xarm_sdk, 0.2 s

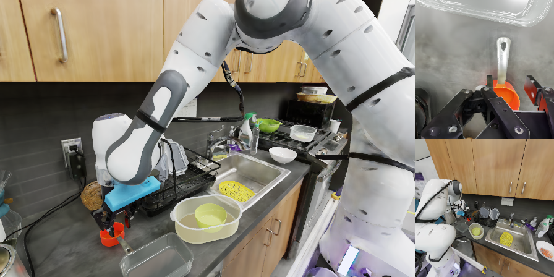R 539 301 85, 0 1 -100, -1 100 1, 47. Camera 41 518 547, 60 -73 -32, -76 -65 6
arm.set_servo_cartesian([539.1, 301.1, 85.3, 179.7, -0.2, -179.6])
arm.set_gripper_position(451)

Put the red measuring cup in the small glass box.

arm.set_servo_cartesian([541.3, 301.0, 57.0, 179.9, -0.1, -179.6])
arm.set_gripper_position(453)
